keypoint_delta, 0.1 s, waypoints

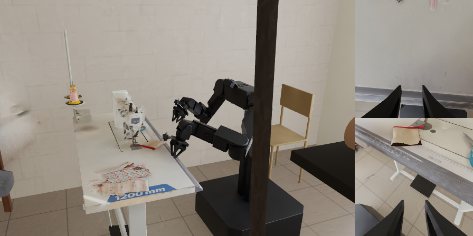R -16 736 1967, -47 58 -66, -82 -1 58, 30. L -17 762 1505, -35 92 -15, -42 -1 91, 29. Base. Camera 805, 0 34 94, 100 0 0

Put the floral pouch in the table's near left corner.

R500501501500498498500498498 L493502502502502511506504503 B500500500
